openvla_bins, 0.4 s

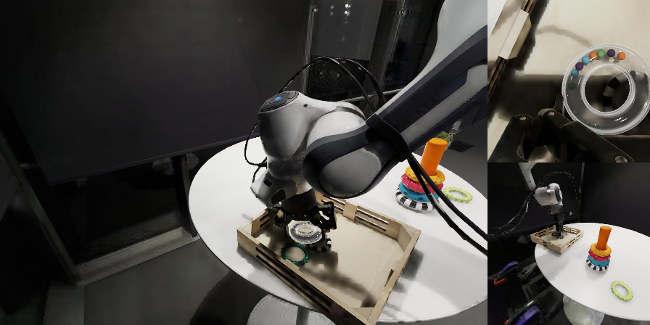R 149 176 567, 27 81 52, 92 -6 -39, 82. Camera 444, -4 -88 -47

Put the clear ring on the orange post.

143 84 111 132 126 130 177
